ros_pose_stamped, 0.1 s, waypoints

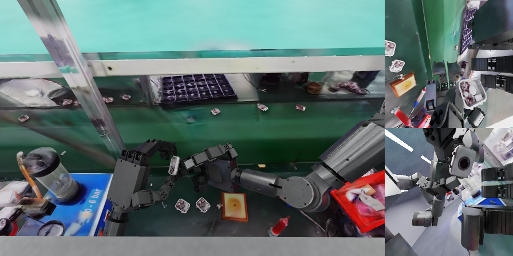R 316 30 282, -29 89 36, -16 -41 90, 64, tips -59 -55 144, -76 -128 142, -53 -149 141, -6 -90 64. L 318 69 292, 29 -77 -57, 95 13 29, 37, tips -56 87 124, -69 146 128, -34 142 124, -11 105 32. Base. Camera 59 2 755, 66 1 -75, 0 -100 0
right_pose: {position: {x: 0.3165, y: 0.0298, z: 0.2819}, orientation: {x: 0.166, y: -0.542, z: -0.823, w: 0.014}}
right_gripper: {position: 0.0644}
right_thumb: {thumb_x: -0.0593, thumb_y: -0.0551, thumb_z: 0.1436}
right_index: {index_x: -0.0761, index_y: -0.1283, index_z: 0.1422}
right_middle: {middle_x: -0.0530, middle_y: -0.1485, middle_z: 0.1408}
right_ring: {ring_x: -0.0056, ring_y: -0.0901, ring_z: 0.0641}
left_pose: {position: {x: 0.3178, y: 0.0691, z: 0.2922}, orientation: {x: 0.630, y: 0.623, z: -0.190, w: 0.423}}
left_gripper: {position: 0.0366}
left_thumb: {thumb_x: -0.0563, thumb_y: 0.0871, thumb_z: 0.1241}
left_index: {index_x: -0.0694, index_y: 0.1461, index_z: 0.1279}
left_middle: {middle_x: -0.0344, middle_y: 0.1424, middle_z: 0.1236}
left_ring: {ring_x: -0.0111, ring_y: 0.1047, ring_z: 0.0321}
base: {forward: 0.0000, left: 0.0000, turn_left: 0.000}

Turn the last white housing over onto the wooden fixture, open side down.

right_pose: {position: {x: 0.3167, y: 0.0329, z: 0.2835}, orientation: {x: 0.161, y: -0.543, z: -0.824, w: 0.015}}
right_gripper: {position: 0.0684}
right_thumb: {thumb_x: -0.0593, thumb_y: -0.0553, thumb_z: 0.1435}
right_ring: {ring_x: -0.0057, ring_y: -0.0900, ring_z: 0.0638}
left_pose: {position: {x: 0.3179, y: 0.0690, z: 0.2927}, orientation: {x: 0.630, y: 0.621, z: -0.190, w: 0.426}}
left_gripper: {position: 0.0343}
left_thumb: {thumb_x: -0.0563, thumb_y: 0.0864, thumb_z: 0.1248}
left_index: {index_x: -0.0695, index_y: 0.1463, index_z: 0.1280}
left_middle: {middle_x: -0.0342, middle_y: 0.1420, middle_z: 0.1235}
left_ring: {ring_x: -0.0111, ring_y: 0.1047, ring_z: 0.0322}
base: {forward: 0.0001, left: -0.0001, turn_left: 0.000}
